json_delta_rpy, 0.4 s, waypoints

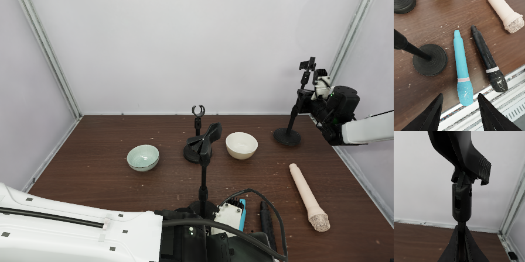R 584 -378 214, 99 13 0, 13 -99 -1, 11. L 91 -52 103, 46 -30 -84, -46 -89 6, 62. Camera -86 8 581, 77 -1 -63, -1 -100 0

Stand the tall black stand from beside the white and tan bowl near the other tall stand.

{"right": {"position": {"x": -5.6, "y": -0.4, "z": 35.2}, "rotation": {"roll": 0.1, "pitch": -4.0, "yaw": 0.0}, "grip": 0.00}, "left": {"position": {"x": 16.1, "y": -21.7, "z": -29.9}, "rotation": {"roll": 9.1, "pitch": 6.9, "yaw": 7.0}, "grip": 0.67}}
